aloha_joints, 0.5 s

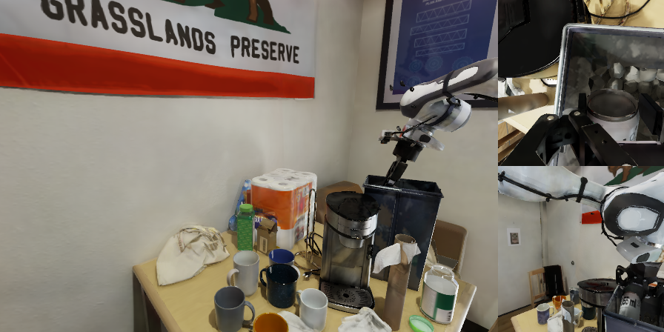R joints -23 25 -12 -86 30 107 110, 622 -289 341, 22 34 -92, 45 -87 -21, 52. Camera 299 584 600, 76 -61 -22, -63 -78 0
[-0.405, 0.429, -0.213, -1.496, 0.522, 1.859, 1.926, 0.61]

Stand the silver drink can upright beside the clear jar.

[-0.469, 0.216, -0.199, -1.611, 0.892, 1.954, 1.664, 0.15]
